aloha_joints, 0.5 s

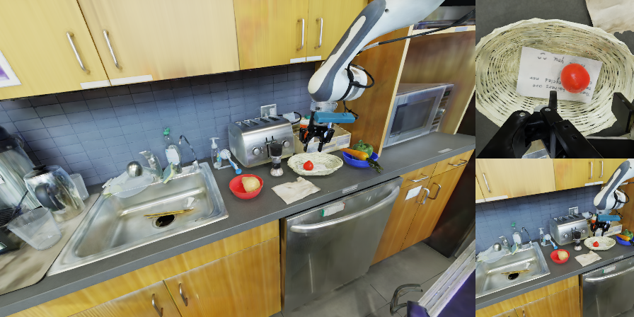R joints -10 18 5 -127 10 148 12, 569 -32 116, 8 12 -99, 44 89 14, 60. Camera 77 559 451, 82 -38 -43, -46 -88 -12
[-0.175, 0.306, 0.087, -2.213, 0.175, 2.588, 0.205, 0.69]

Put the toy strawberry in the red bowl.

[-0.158, 0.439, 0.085, -2.200, 0.191, 2.727, 0.264, 0.70]
